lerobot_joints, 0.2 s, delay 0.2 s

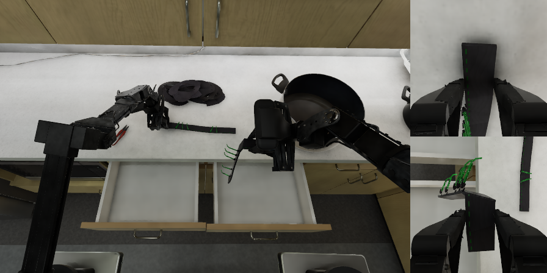R joints 14 -9 35 -145 -48 78, 326 -128 296, 22 49 -85, 97 0 25, 27. L joints -11 65 -36 -13 58 -92, 546 151 20, 0 -20 -98, 100 -1 0, 27. Camera 97 -4 766, 46 -1 -89, 1 -100 1
{"right_j1.pos": 14.1, "right_j2.pos": -8.9, "right_j3.pos": 34.5, "right_j4.pos": -145.3, "right_j5.pos": -47.5, "right_j6.pos": 78.0, "right_grip.pos": 36, "left_j1.pos": -11.2, "left_j2.pos": 64.9, "left_j3.pos": -36.3, "left_j4.pos": -12.8, "left_j5.pos": 58.0, "left_j6.pos": -91.6, "left_grip.pos": 36}

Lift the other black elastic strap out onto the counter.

{"right_j1.pos": 14.1, "right_j2.pos": -8.9, "right_j3.pos": 34.5, "right_j4.pos": -145.3, "right_j5.pos": -47.5, "right_j6.pos": 78.0, "right_grip.pos": 19, "left_j1.pos": -11.2, "left_j2.pos": 64.9, "left_j3.pos": -36.3, "left_j4.pos": -12.8, "left_j5.pos": 58.0, "left_j6.pos": -91.6, "left_grip.pos": 53}
